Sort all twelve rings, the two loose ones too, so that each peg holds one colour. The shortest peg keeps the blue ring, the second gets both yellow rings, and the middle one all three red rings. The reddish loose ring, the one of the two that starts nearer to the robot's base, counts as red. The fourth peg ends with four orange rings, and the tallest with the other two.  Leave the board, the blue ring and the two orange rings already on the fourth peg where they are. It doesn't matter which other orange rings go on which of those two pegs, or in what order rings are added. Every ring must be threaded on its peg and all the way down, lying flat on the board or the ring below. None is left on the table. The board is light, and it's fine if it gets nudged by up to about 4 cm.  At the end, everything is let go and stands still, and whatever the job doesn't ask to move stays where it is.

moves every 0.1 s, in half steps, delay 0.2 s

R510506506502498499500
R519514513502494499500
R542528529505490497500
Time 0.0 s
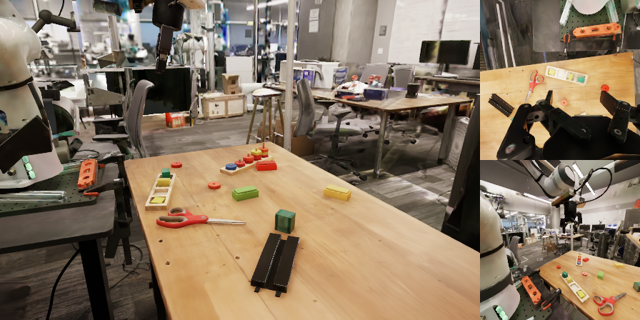C520 R447522465481596479471515595080e348421452

R562540541507484497500
R561538540507486497500
R567540543508484498492
R574540549510484498492
R581542554512482497494
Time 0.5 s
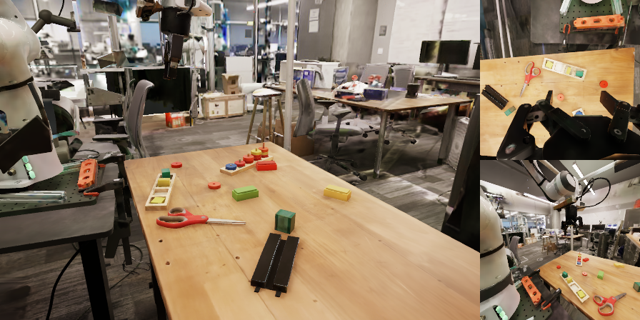C520 R453527470484597480466514593079e354420453

R565532542510486498500
R565534544510486498496
R569536547510484498500
R577542554512482497500
R561532544508486498500
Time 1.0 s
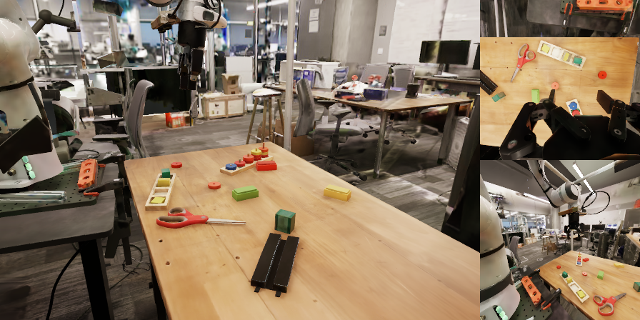C520 R463534476488598482457511590070e366420456

R564536545510486498500
R570538549510484498500
R579544553512482497500
R563534543510486498500
R564540545510486498492
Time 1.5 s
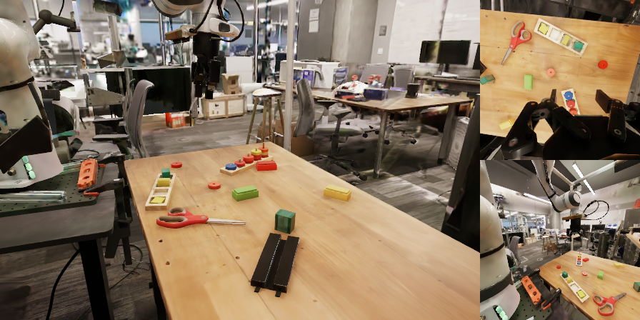C520 R474541484491599485449508586068e377422460

R569544547510484498492
R576550552512482497494
R560538542510486498500
R560546542510486498500
R564550545512484497500
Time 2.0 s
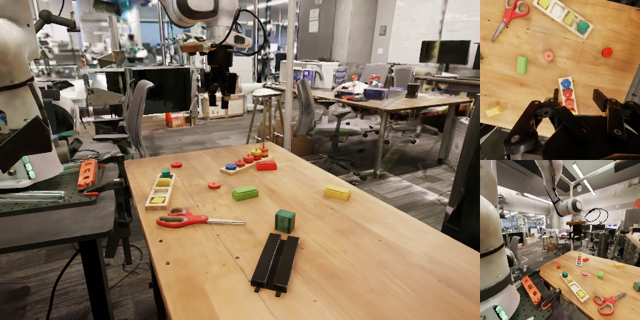C520 R484549490494599489441505581060e388426463

R570558549511482495500
R557544540510486498500
R555554536510486498492
R552558535512486497492
R551560533511486495494
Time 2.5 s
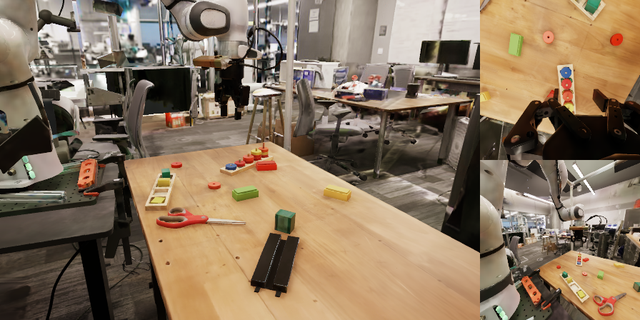C520 R493558497496600493434503575059e399431466

R542550527509488496500
R534546519510490498500
R527538514508492498500
R523532511508494498500
R520528510507494497500
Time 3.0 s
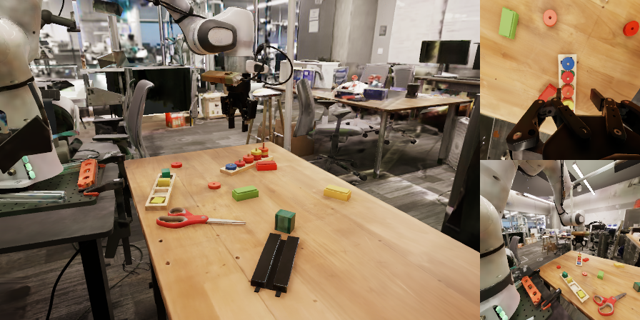C520 R498568501498600496429502570052e407436468

R519524511507494497500
R516520510507496497500
R514518507505496497500
R514518507505498497500
R513518505505498497500
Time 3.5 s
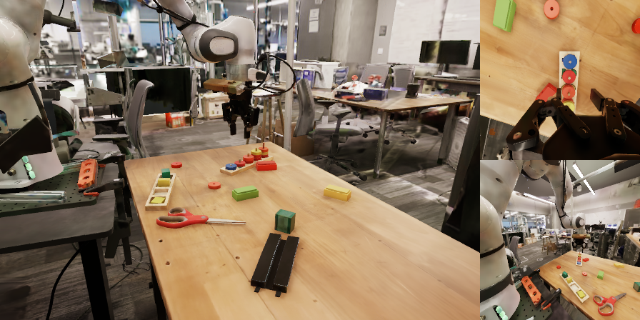C520 R499573501499600497427501568052e410439469

R512514506
R512510506
R512504506
R512500506
R512500506
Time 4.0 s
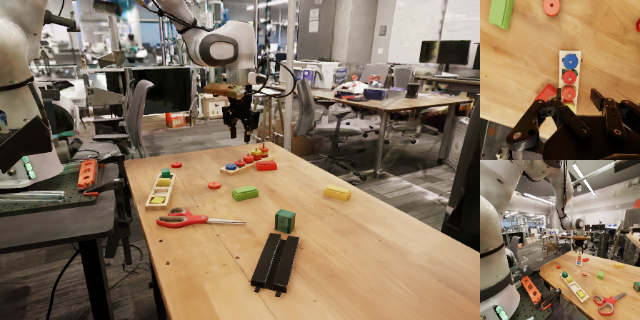C520 R499576502499600498426501567052e411440469

R511500504
R510500502
R507502501
R504502503
hold
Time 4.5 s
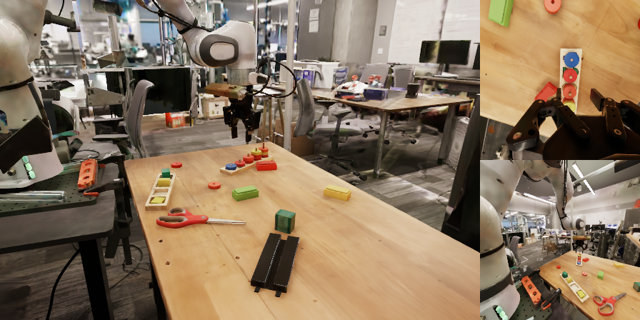C520 R501576502500600499426501567052e412440468

hold
hold
hold
hold
hold
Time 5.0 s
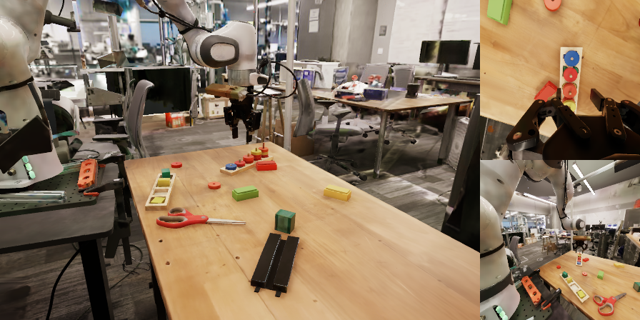C520 R501576502500600500426500567052e412441468

R498512496
R495524494
R491548491
R490564487
R490556487
R491554486
R493544486
R494540487
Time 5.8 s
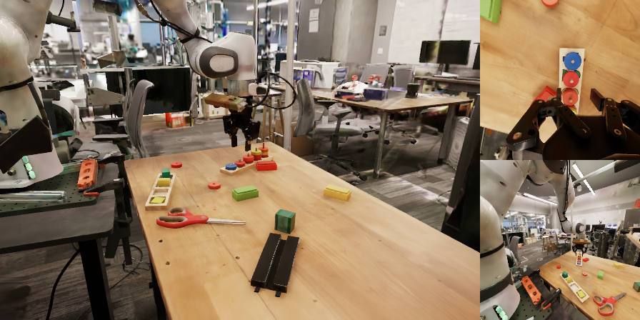C520 R500584502500600501426499567052e416444469

R497528488
R497524488
R498520490
R499520489
R499518489
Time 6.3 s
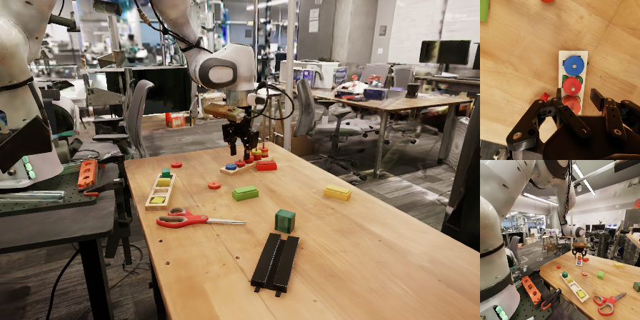C520 R499591502500600501426499568052e419447469

R499518489
R502518490
R502518490
R503514492
R505508491
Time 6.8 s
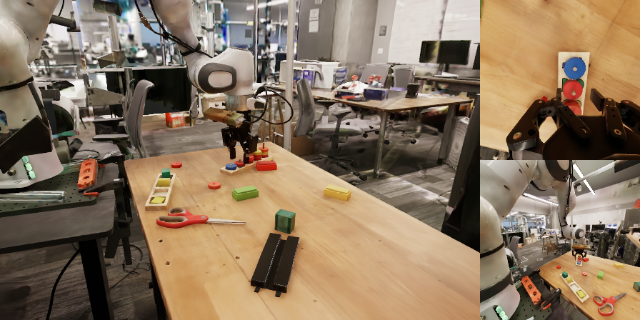C520 R499594501500600501427499568052e420449470

R505504491
R505502491
R503500492
R503502492
R503502492496498500472
R502502495497498499472
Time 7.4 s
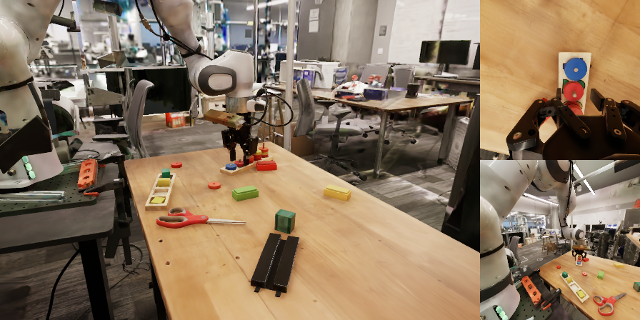C520 R499595501500600501426499568052e421450470

R501500497498500501475
R498500501498500501483
R498500501498500501489
R498500501498500501490
R498500501500502500489
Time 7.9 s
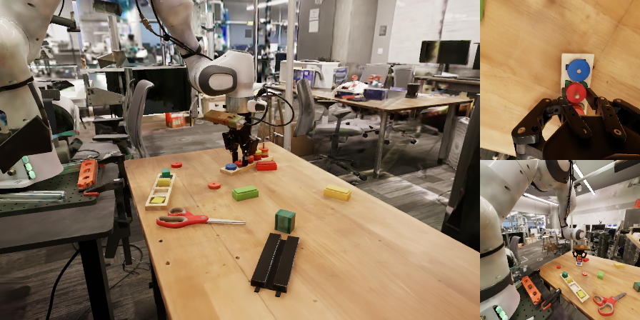C520 R499596500500600500426500567035e421450470

hold
hold
hold
hold
hold
hold
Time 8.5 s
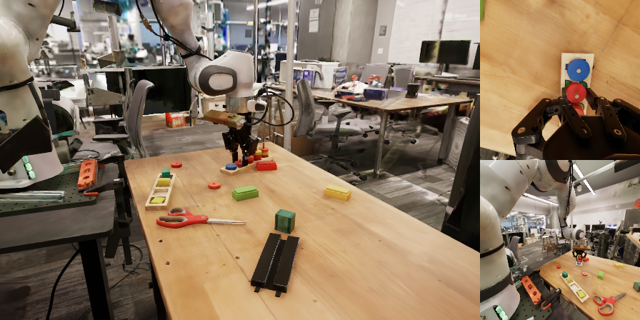C520 R499596500500600500426500567035e421450470

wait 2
R492486497
R487472495
R487454495
R487434495
R480422505
R472418516
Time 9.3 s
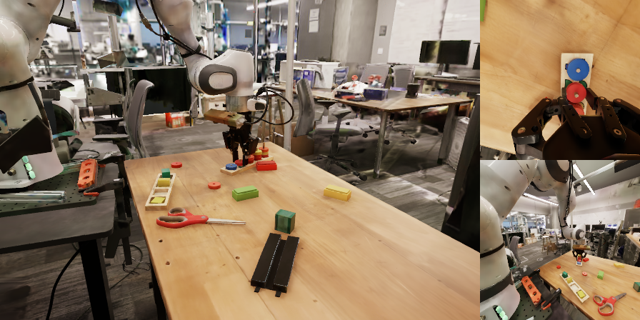C520 R500594501501600500426501567035e420449470

R455436541
R441456561
R432476572
R432502570
R438520561
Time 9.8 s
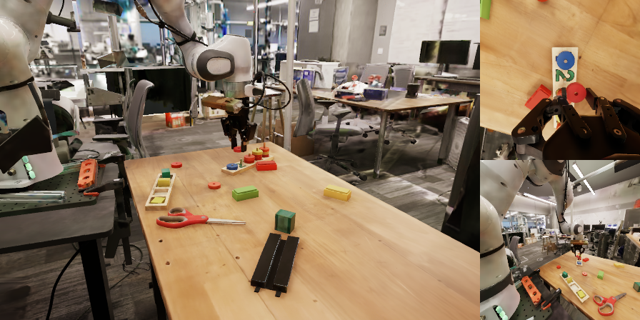C520 R497585507502600500426501568035e415444471

R447528547
R467536529
R484542517
R494542505
R499534503
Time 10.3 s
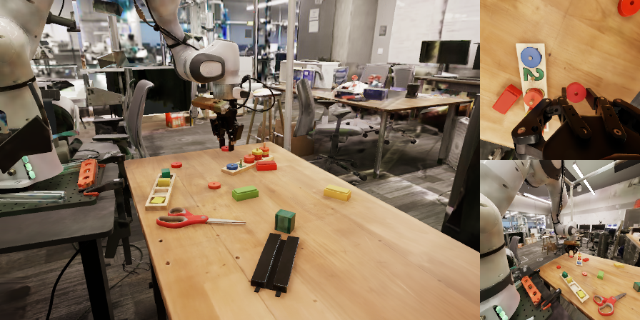C520 R487589518499600500426500568035e413444476

R503526501
R505520502
R507516501
R508512503
R508514503
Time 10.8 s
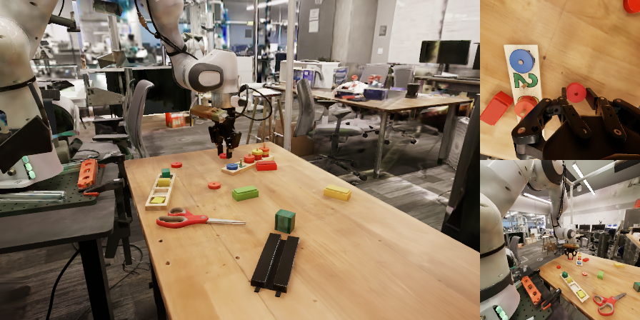C520 R486595518499600500426499568035e416447477

R510516502
R510516502
R511512504
R511506504
R511502504
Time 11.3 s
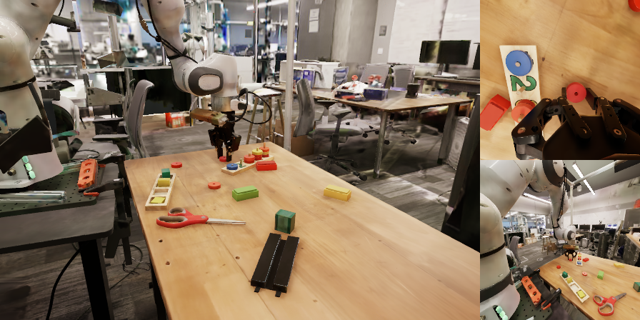C520 R486598518499600500426499568035e417449478

R509498505
R508498503499498498515
R505500502499498498515
R504500500499498498515
R503500501500500500507
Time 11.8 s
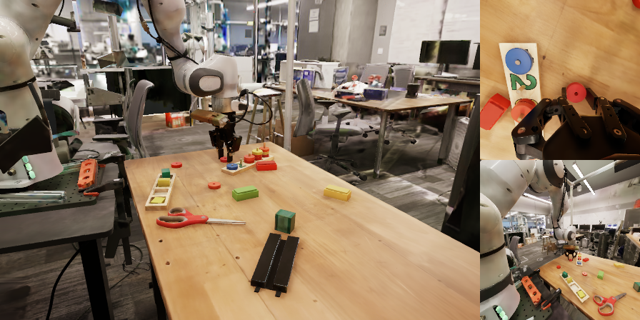C520 R487599518499600500426500567039e418449478

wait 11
R494488496
R488478494
R491450495
R491424495
R510394493
R524376491
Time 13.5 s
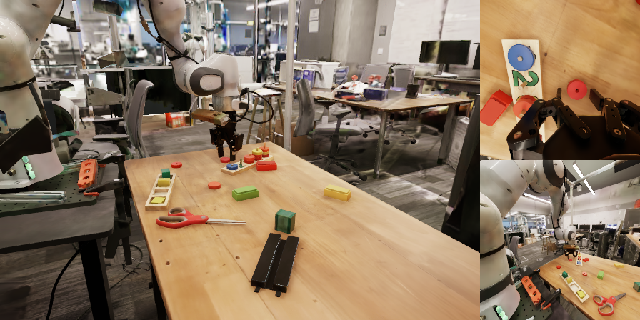C520 R488597519501600500426501567050e417449478

R548394488
R563422488
R568454490502496504500
R569484491503494505500
R566504495503494505500
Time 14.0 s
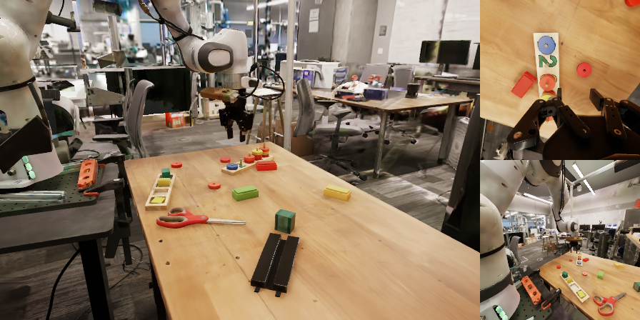C520 R498579517502600499427502569050e413443475

R562514499501496506500
R548516504501496506500
R537520504503496505500
R530520503503494505500
R522520500503494505500
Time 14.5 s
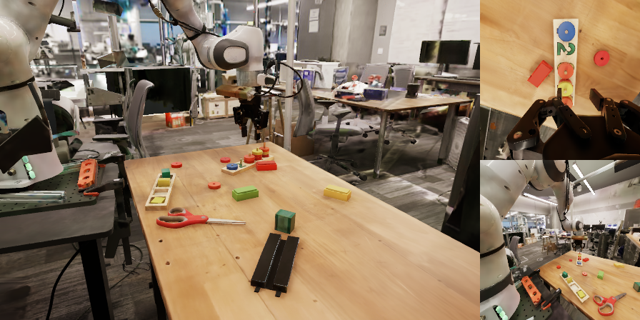C520 R509579515502600499427502569050e418448474

R518518500501494506500
R515514499501496506500
R510510502502496504500
R507510501502496504500
R503514501502496504500
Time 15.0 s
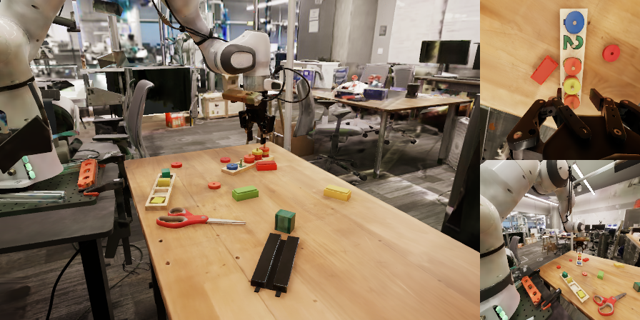C520 R514582515501600499427502568050e422452474

R502514499502494504500
R500512500502494504500
R500506500502496504500
hold
hold
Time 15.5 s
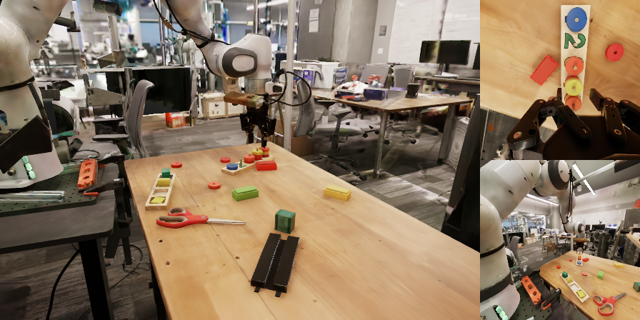C520 R514584515501600499427501568050e423454475

hold
hold
hold
hold
hold
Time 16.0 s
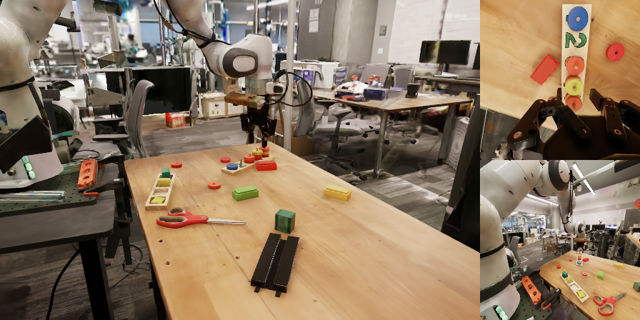C520 R514584515500600500426500567050e423455475

hold
hold
R498508501
R498516501
R498520501500498500500
R501520502
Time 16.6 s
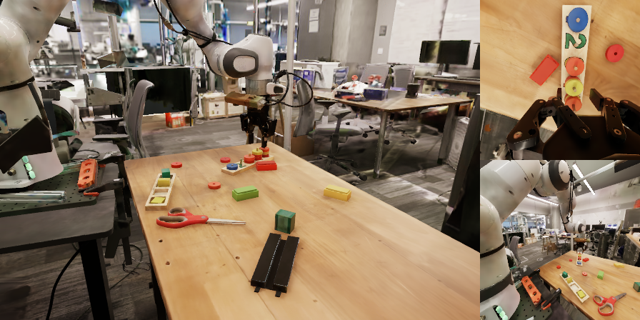C520 R514585515499600500426500567050e423455475

R504520503
R506520504
R506520504
R506514504
R509510505
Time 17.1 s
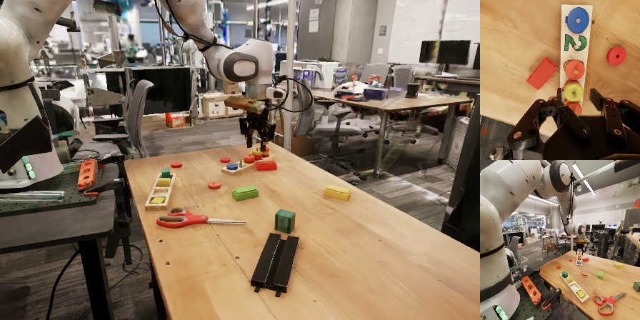C520 R513588515498600499425499567050e424457475

R509504505
R509502505502500495500
R509502505502500495500
R508502503
R506502504
R504502503500500496475
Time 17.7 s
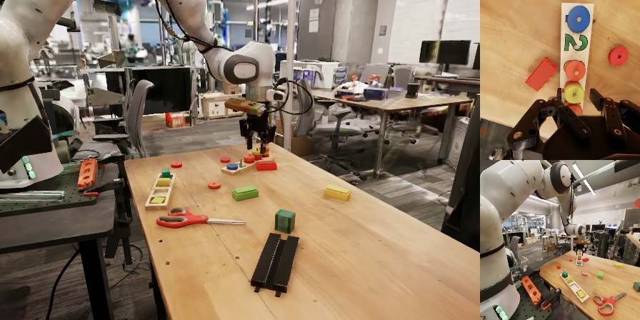C520 R513590515498600499425499567050e425458475

R500502500501500497475
R497500499499500498477
R496500497499500498486
R495500498497500499489
R495500498498500501489
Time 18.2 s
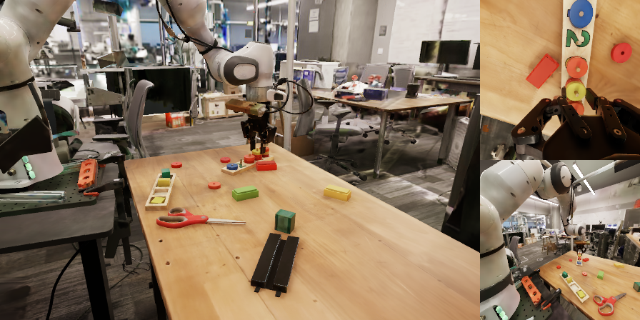C520 R515590516500600500425499567036e425458475

R495500498498500501489
R495500498
R495500498
R495500498
R495500498
R495500498
R495500498
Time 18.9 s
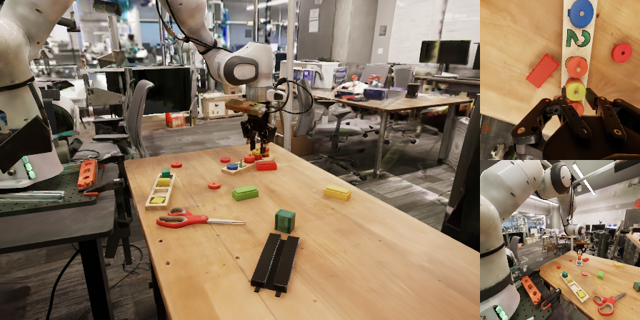C520 R515590516500600500425500566036e425458475

R496500497
R496500497
R496500497
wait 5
R493488494
R485476492
R486458493
R493442494
R497428495
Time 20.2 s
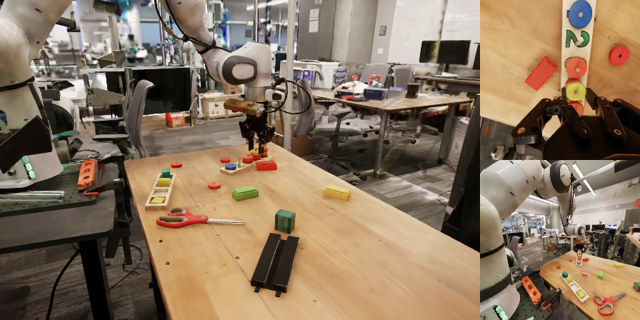C520 R513590515499600500425500567036e424456475

R497420495
R481434474
R464450453
R447474435
R441490433
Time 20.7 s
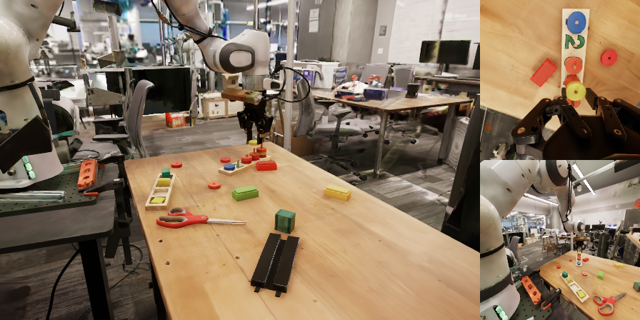C520 R511581513500600499425501567036e420450473

R449496440
R465508459505496496490
R479512475506496493490
R491516486506496493490
R501512493506496493490
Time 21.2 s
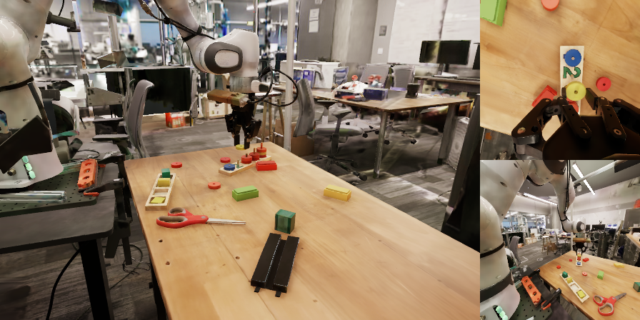C520 R500582502497600497427499568036e415444469

R511510495506496493490
R519506498504496494490
R524508500504496494490
R525506501504496494490
R528510502504496494490
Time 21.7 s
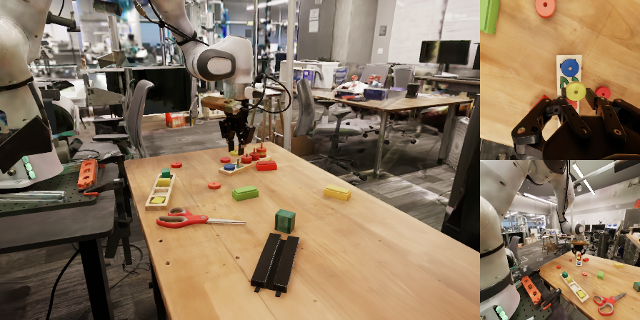C520 R496586500497600498427499568036e415444469

R528514502504496494490
R530514503504496494490
R530510503504496494490
R530504503504494494490
R530500503504494494490
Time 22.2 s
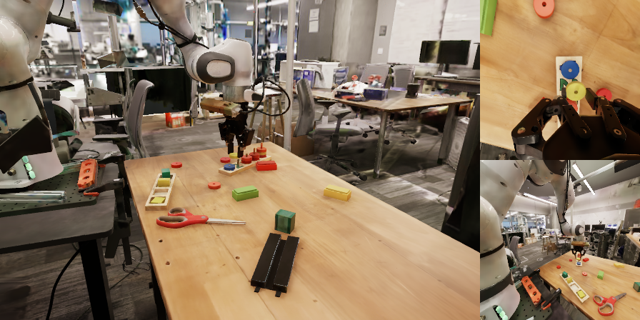C520 R495588500497600498427499568036e416444469

R531498505504496494490
R528500502505496496490
R521500503
R514502502
R507502506
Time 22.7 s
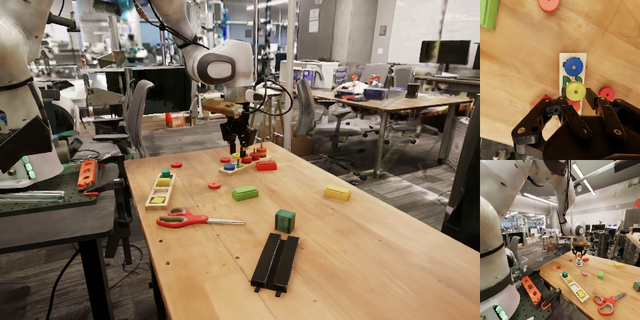C520 R498588500499600499426500567036e417445469

R502502508
R497500508
R496500506
R495498504
hold
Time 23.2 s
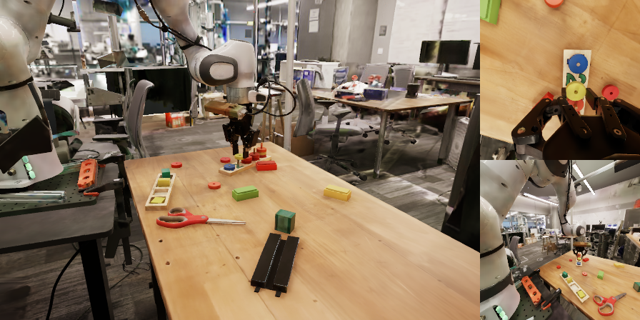C520 R500589500500600500425500566036e418446468

hold
hold
hold
hold
hold
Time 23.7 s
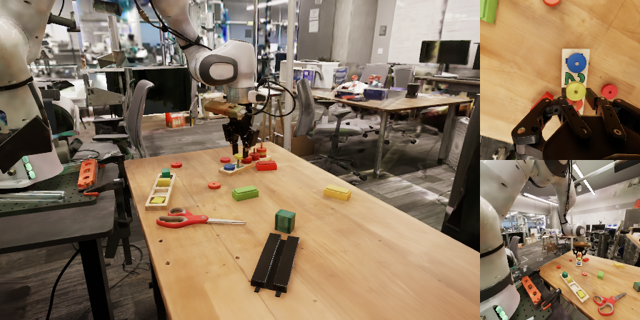C520 R500589501500600500425500567036e418446468

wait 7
R496498497
R494498496
R491498495
R491498495
R493498494
R496500495
R498500496
R499502498
R499504498
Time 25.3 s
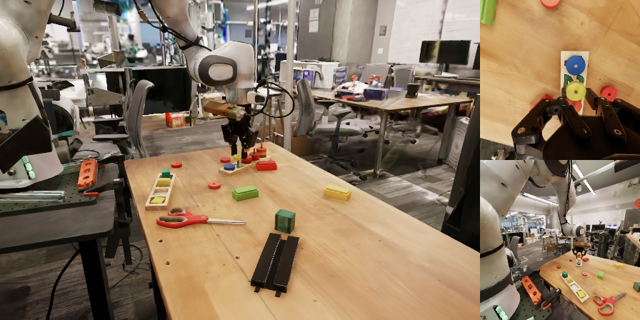C520 R498589500499600500425499566036e418446468

R499506498
R502504499
R502504499
R504504500
R504504500
R504502500
R502504499
hold
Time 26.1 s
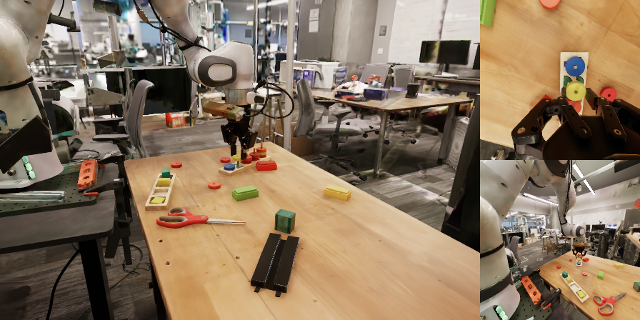C520 R498590500499600500425499566036e418446468

hold
hold
hold
hold
R502504499
hold
